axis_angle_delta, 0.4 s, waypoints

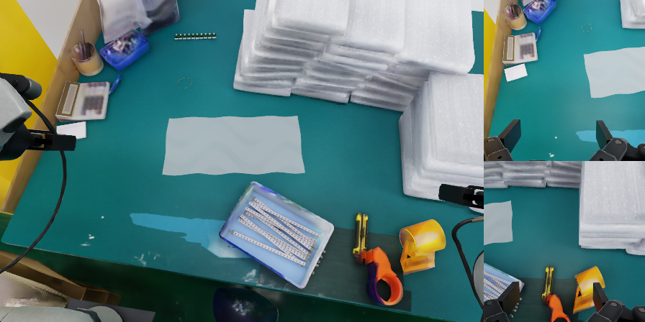R 346 -389 393, 46 1 -89, 0 -100 -1, 86. L 348 398 394, 47 2 -88, 2 -100 -1, 88. Camera 78 -17 957, 44 6 -90, 14 -99 0

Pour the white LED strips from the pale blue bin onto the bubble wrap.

right position: 0.9 6.2 -4.1; rotation: 0.21 0.95 -0.24 11.5; gripper: 4.4
left gripper: 8.8
